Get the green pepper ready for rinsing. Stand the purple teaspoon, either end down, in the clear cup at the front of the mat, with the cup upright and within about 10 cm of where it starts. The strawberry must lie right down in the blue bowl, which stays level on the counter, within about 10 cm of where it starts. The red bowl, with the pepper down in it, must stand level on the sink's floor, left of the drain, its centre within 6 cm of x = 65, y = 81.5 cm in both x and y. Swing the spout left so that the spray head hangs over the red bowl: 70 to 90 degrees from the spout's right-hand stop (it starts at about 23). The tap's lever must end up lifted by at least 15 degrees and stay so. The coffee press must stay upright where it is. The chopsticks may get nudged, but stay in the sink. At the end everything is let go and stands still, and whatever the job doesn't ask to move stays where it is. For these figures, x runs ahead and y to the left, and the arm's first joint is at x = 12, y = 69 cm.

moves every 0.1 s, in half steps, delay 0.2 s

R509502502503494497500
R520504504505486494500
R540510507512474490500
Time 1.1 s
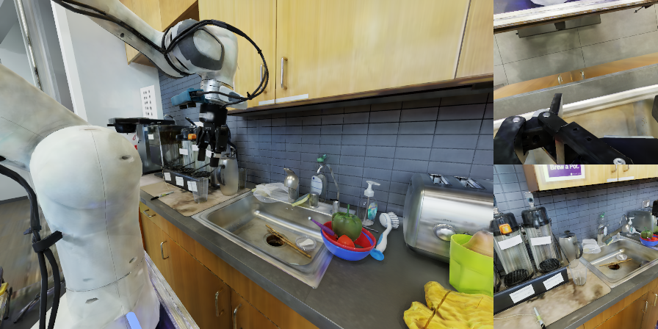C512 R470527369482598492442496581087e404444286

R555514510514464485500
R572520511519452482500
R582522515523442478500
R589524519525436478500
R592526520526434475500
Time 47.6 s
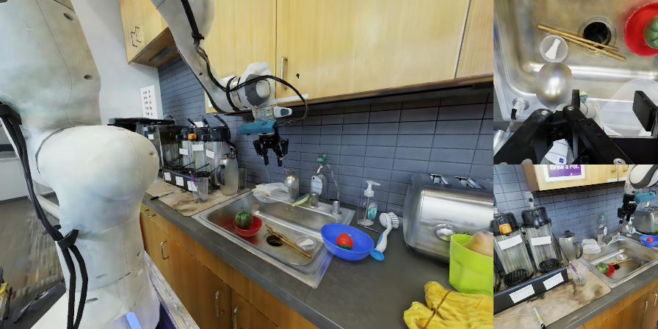C512 R530536411521596518419506559056e443431318

R534496475500480487500
R514496485500488492500
R506496492500492494500
R502496493501496496500
R502496493
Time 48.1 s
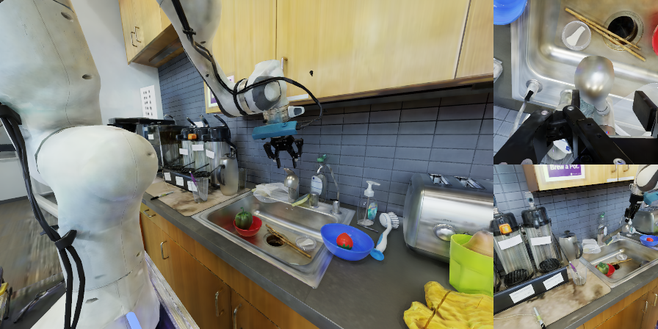C512 R537537407525594522413512548056e443431316

R502496491
R502496493
R498496494
hold
R497498503
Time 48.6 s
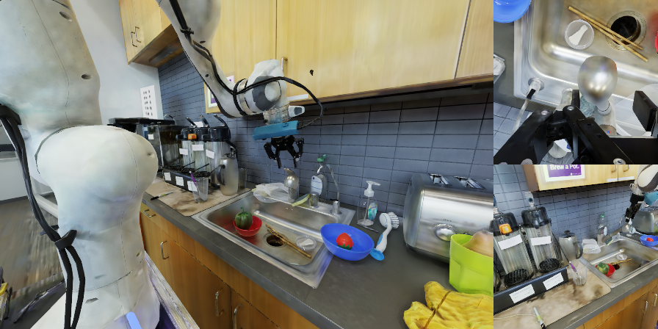C512 R538536405526594522413513548056e443431316

R497500505
R499502504
hold
hold
hold
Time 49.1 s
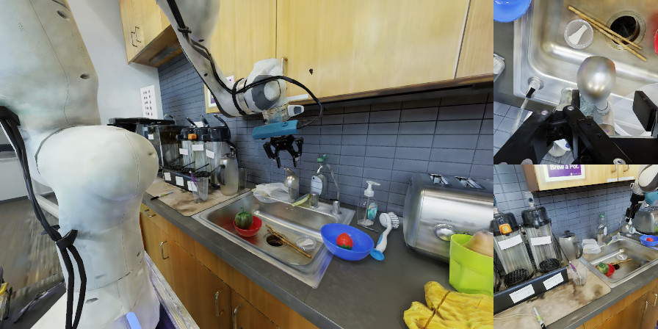C512 R537536406526594523413513547056e443431315

hold
R508520506500500500524
R513538509500500500524
R521564514498500501522
R527584521498500501512
R527592525
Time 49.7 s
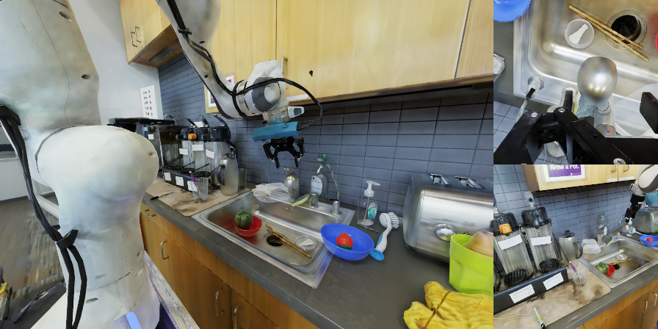C512 R538539406527593523413513547078e444431318

R527592527
R502570533501504504500
R478546536504510505500
R455522543507514508500
R435506547509520510500
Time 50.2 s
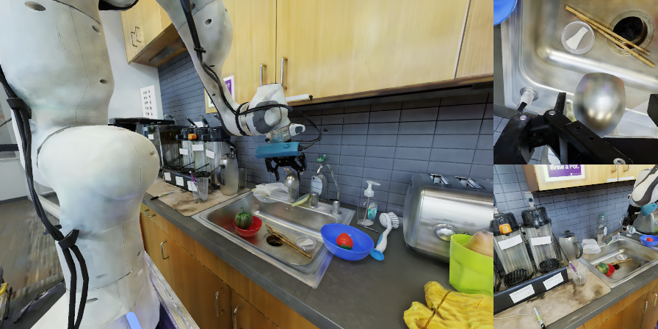C512 R539553410526594523413513548080e449432328

R432502546512522511500
R430500544512522511500
R434498543509520510500
R436496543509520510500
R439496548510522512500
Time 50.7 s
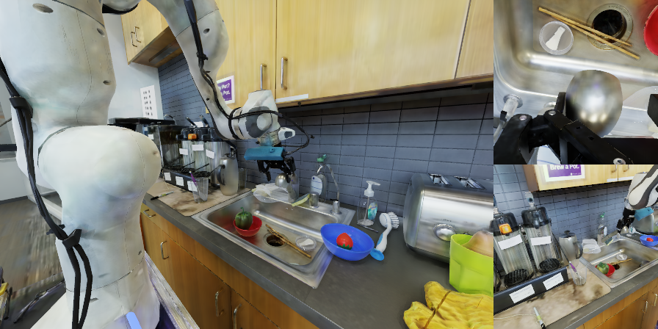C512 R530555417524594525419505559080e449433330

R440496550510522512500
R444496550510522512500
R449498551509520510500
R452498554510522512500
R453498560508524512500
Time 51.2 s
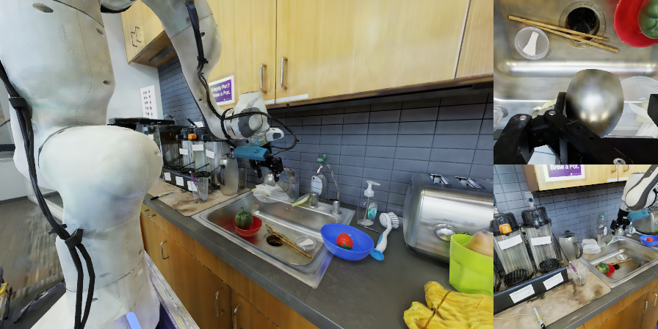C512 R520554425522594527427498568080e447432330

R457500565508524512500
R461502570508524512500
R468504573506522513500
R474506573506522513500
R476506580507524515500
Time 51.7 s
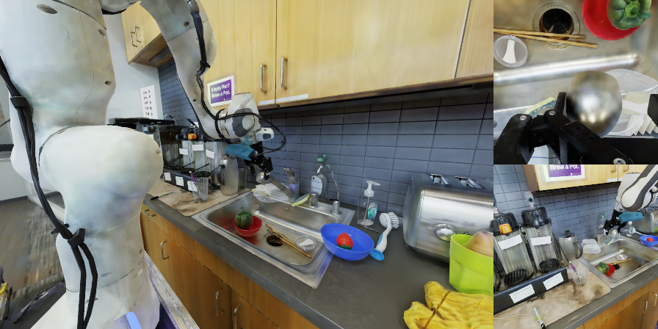C512 R513553433521593529436490576080e446433333

R477506589505526515500
R479508588504526513500
R481508583502522514500
R489508562501516510500
R496508541498510509500
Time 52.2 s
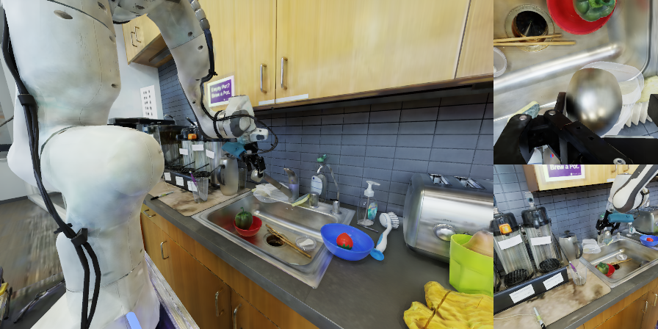C512 R508553445519593531447483583080e447434338

R496492520498508507500
R493474504498506507500
R488444489497504505500
R484418476
R497412461501492498500
